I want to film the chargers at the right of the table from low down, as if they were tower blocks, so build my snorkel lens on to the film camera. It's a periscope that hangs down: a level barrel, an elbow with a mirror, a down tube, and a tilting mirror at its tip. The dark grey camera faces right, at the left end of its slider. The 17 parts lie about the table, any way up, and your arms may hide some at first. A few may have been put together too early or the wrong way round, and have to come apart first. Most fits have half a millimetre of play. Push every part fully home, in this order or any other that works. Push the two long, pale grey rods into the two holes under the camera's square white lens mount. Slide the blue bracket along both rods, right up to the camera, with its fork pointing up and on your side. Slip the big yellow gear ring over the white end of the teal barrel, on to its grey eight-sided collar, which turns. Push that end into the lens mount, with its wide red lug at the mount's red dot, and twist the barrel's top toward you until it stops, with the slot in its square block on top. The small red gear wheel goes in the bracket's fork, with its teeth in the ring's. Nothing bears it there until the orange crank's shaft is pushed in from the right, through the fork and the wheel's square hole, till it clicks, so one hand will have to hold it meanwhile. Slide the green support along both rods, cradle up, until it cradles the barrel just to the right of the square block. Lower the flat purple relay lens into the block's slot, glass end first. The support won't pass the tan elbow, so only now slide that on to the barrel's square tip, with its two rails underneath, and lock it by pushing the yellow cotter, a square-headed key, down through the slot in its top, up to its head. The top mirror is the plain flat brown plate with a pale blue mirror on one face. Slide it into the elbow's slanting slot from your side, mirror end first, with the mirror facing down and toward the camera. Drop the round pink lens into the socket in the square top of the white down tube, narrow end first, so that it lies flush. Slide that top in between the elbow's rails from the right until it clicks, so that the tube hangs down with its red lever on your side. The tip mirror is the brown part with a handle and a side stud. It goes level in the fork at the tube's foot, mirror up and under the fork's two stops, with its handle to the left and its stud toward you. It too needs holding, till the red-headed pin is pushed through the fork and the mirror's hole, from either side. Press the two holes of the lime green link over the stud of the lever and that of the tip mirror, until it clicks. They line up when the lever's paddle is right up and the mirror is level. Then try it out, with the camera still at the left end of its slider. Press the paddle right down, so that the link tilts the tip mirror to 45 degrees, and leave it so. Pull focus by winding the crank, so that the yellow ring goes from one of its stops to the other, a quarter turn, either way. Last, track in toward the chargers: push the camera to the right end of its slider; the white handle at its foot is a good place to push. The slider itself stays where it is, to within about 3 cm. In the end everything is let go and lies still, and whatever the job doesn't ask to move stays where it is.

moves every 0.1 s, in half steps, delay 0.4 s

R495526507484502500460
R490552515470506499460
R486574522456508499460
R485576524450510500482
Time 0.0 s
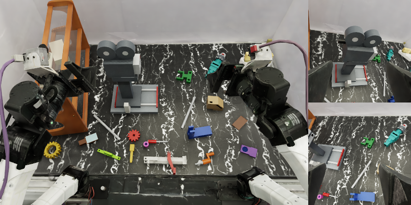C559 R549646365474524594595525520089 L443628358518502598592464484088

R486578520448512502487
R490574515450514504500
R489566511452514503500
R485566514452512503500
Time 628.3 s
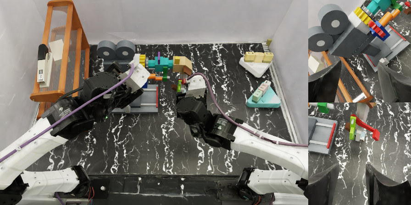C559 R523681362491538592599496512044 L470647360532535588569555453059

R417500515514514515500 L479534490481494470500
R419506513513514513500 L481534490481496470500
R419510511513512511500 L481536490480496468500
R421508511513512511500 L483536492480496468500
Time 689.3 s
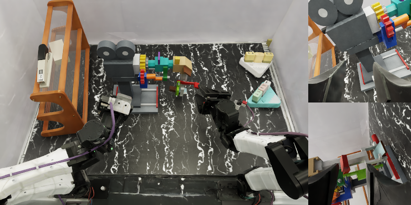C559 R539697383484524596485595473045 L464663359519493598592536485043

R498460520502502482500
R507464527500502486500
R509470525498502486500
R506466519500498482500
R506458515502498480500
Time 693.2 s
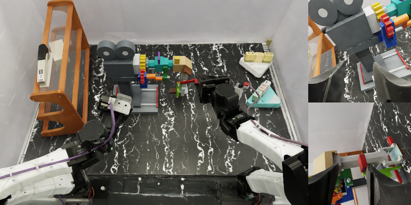C559 R537683387487526596509596475046 L464663359519493598592536485043

R517590490488504503500
R515596492485506510500
R511598489481508514500
R507600487480506518500
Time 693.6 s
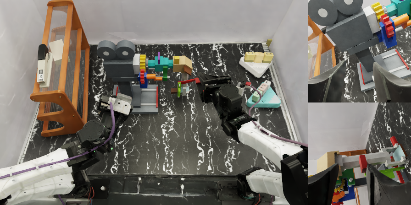C559 R538683387484521596507598479046 L464663359519493598592536485043

R502600486478506519500
R504588485479506512500
R502584484479506510500
R502580484479506508500
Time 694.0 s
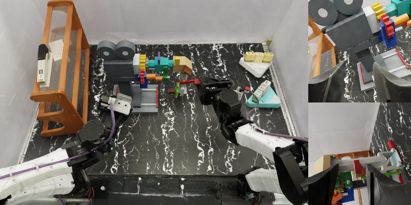C559 R539687388485518597499598481046 L464663359519493598592536485043

R500588482479504506500
R504594479476506503500
R506596479478506498500
R507590477477506497500
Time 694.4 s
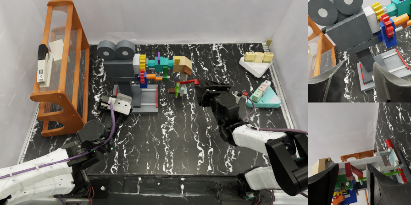C559 R538690389484517597489597481046 L464663359519493598592536485043

R509590477477504493500
R511590477477504491500
R511590477477504489500
R512590479474504487500
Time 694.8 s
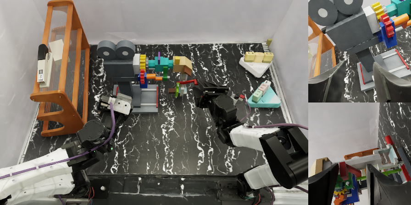C559 R537692389483516597482597481046 L464663359519493598592536485043

R512590479474504487500
R512590479472504487500
R512590479472504487500
R512582479474502487500
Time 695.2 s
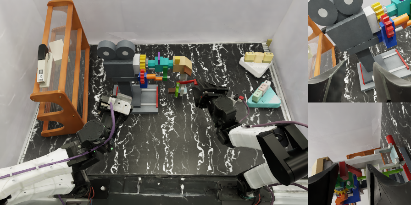C559 R536692388483514598480596483046 L464663359519493598592536485043

R508564485479500490500
R505542489485500492500
R502522496491500495500
R500508498
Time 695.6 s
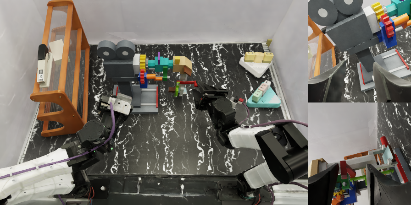C559 R537697387485518597481596479046 L464663359519493598592536485043

hold
hold
hold
R498486500500502504500
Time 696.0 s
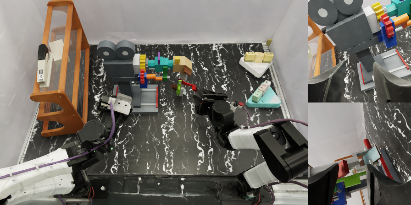C559 R538703385486526595485595472046 L464663359519493598592536485043

R498474500501504510500
R502466484501504510500
R505460469503502508500
R507456459505500508500
R513460454507502507500
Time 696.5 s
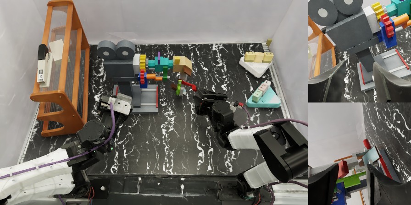C559 R538703385486527595485594471046 L464663359519493598592536485043

R517468456505504506500
R517472456505504506500
R509456473511498493500
R501442488518492482500
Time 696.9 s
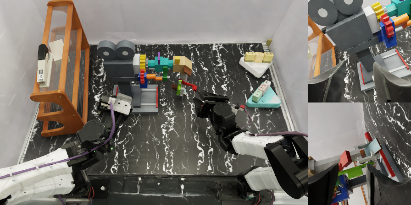C559 R538701381486528595484594470046 L464663359519493598592536485043

R492432501525486469500
R485422506528482463500
R479404508534478462500
R475394509536474462500
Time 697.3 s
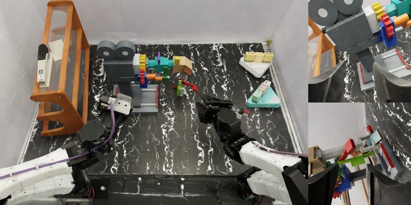C559 R540697373485527595485595471046 L464663359519493598592536485043

R475396507538474460500
R474398505535472458500
R478400504535474458500
R480398504538474460500
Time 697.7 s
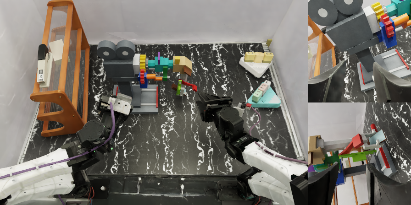C559 R538692373482523596504597477046 L464663359519493598592536485043

R480398502538474460500
R480400500538472460500
R480398500538472460500
R480394500540472459500
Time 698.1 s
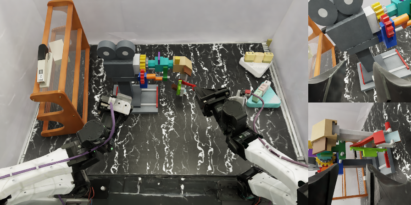C559 R534682373473517595526596490046 L464663359519493598592536485043

R480394498540472459500
R480398498539472457500
R480402498537472458500 L517494508500496514500
R480408498535472458500 L534490516499492530500
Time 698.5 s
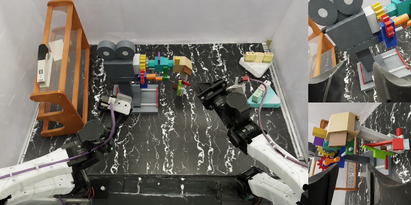C559 R531674374464513592545589505046 L464663359519493598592536485043

R482412500535474458500 L549486523501488542500
R482416500535474458500 L553474524503488544500
R482416498535474458500 L545468523507486542500
R482414498535472458500 L539460524508484537500
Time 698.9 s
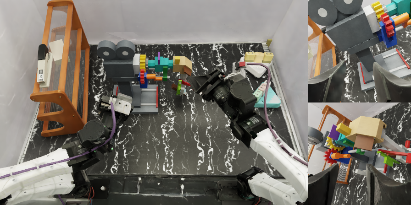C559 R528662373454509588560576523046 L465664359519494598591539485043

R481414496535472458500 L541460524508482537500
R479414496535472458500 L545468525508482539500
R481416496535472458500 L545476523507484542500
R481418494535472458500 L543480523507484542500
